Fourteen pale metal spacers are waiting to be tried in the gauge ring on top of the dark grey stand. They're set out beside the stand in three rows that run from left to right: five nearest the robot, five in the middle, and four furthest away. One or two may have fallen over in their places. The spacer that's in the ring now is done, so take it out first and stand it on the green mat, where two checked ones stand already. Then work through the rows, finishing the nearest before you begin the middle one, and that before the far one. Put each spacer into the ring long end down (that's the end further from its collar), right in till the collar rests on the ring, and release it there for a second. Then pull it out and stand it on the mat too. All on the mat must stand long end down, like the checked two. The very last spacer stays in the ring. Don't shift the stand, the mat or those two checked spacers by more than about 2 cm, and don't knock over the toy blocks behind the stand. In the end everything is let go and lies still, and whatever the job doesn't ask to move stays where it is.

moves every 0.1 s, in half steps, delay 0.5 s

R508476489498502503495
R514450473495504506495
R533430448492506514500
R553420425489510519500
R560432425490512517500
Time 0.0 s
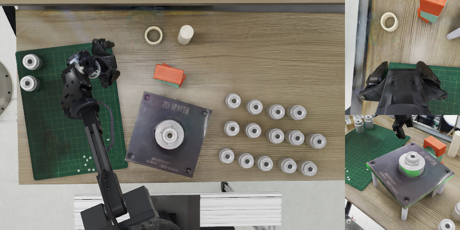C594 R481705272530592526484478596052

R550446438492510514500
R544460440491508513500
R543464437491508513500
R546464437492510514500
R543464437492510514500
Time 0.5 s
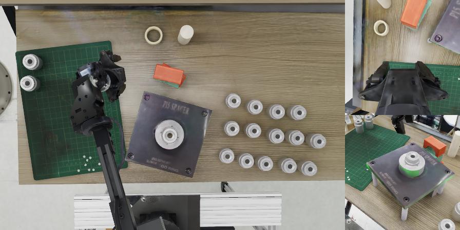C594 R486693263522595520487482598047

R544468436491510513500
R543470437491510513500
R529480460494508508500
R524486463497506508500
R523490458493504510500
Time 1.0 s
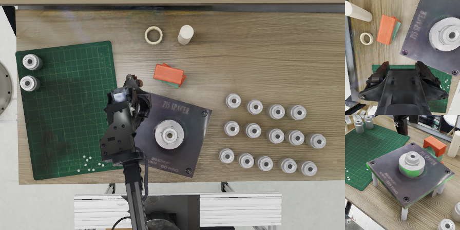C594 R496684250512598512492489599047

R525488456493506510500
R518490469495506506500
R512500474496506505500
R508508476496504505500
R507512478496504505500
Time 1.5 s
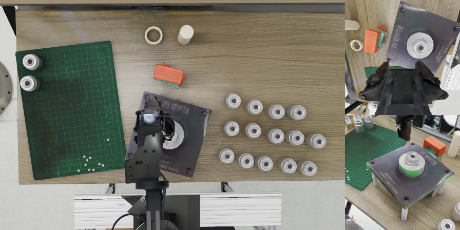C594 R504679240505600506496494600047

R507510480
R506510482
R503506485
R500508490
R498512493
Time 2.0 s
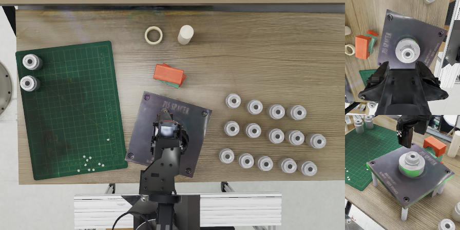C594 R508678234502600503499497600047

R498510493
R498506493
R498502493
R496502495
R496502495
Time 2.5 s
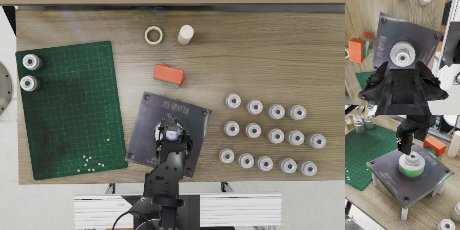C594 R510680232502600501499499600047

R498502496
hold
hold
hold
hold
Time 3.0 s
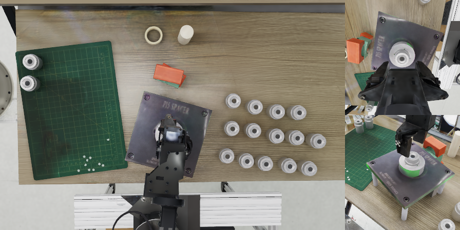C594 R510681231501600501499499600047

R503514502499500502500
R505526504
R509534501494500501500
R509538501493500500500
R506530502
R501522498
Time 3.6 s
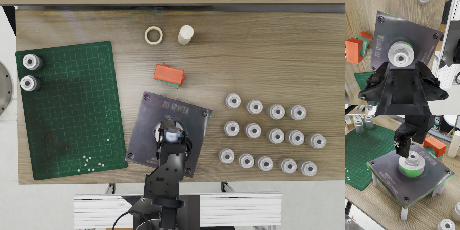C594 R510682231501600502500498600047

R500512500497500500460
R501508498497500500460
R502504501497500500468
R500504500497500500472
R500504500497500500472
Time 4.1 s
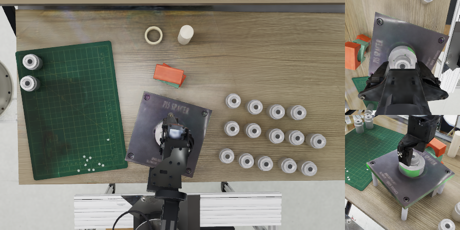C594 R511687232500600501500499600047

R500504500497500500472
R501482506504500501490
R500460510508498499490
R499444509508500499490
R498434503
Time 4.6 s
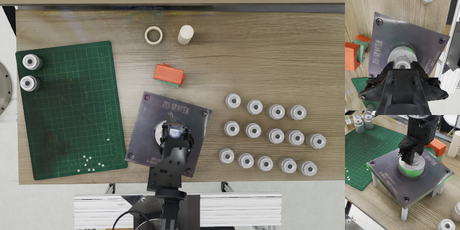C594 R511688232500600501500499600029

R487436501
R477444501506500499490
R454470499504496498490
R434492496504494498490
R421504492504490498490
R421510489503490500490
R420510491504490498490
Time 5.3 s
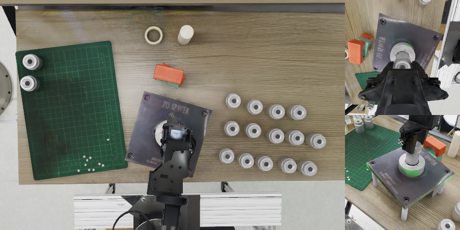C594 R510679232500600500500500600029

R420512491501490498490
R420514491501488498490
R421516492503490500490
R423518491501490498490
R423518491501490498490
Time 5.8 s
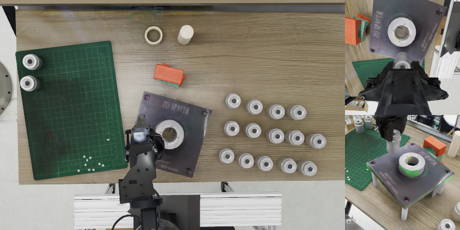C594 R496679231499600500499500600029

R423518491501490498490
R420516491501492498490
R420512491503492500490
R420514491502490501490
R420514491502490501490
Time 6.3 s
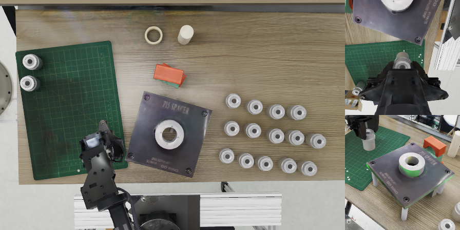C594 R479685228500600499495501600029

R420514491502492501490
R420516491502492501490
R420518491502494501490
R437530491
R456540493
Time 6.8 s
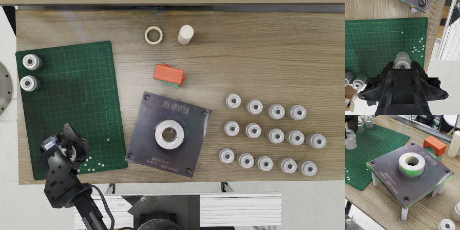C594 R462691226502600497491503600030

R474534496
R485526497
R491522496
R495520496
R492514497
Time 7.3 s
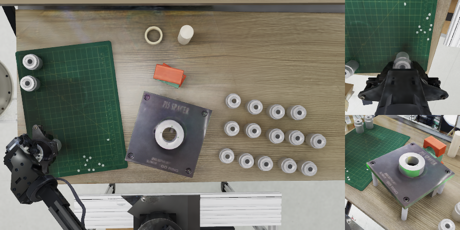C594 R447698225503600497487503599030

R495512496
R494510498
R492508497
R492504497
R494504498
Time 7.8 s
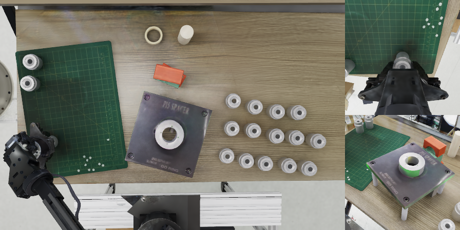C594 R444705226501600498487502599030

R494508498
R492506497
R492504497
R494504498
R494504498
R491504499
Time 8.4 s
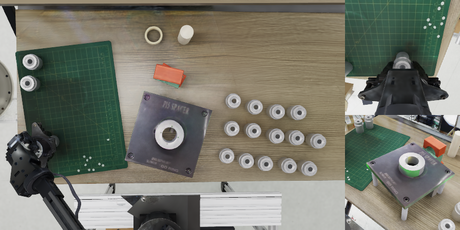C594 R444707226501600499487502599030

R491504499
R492504497
R494504498
R494504498503500502514
R492504497502500501510
R492506497502500501508
R495502496
R495498496
R497498498
R500470507503500502500
R501438518504502505500
R515432511
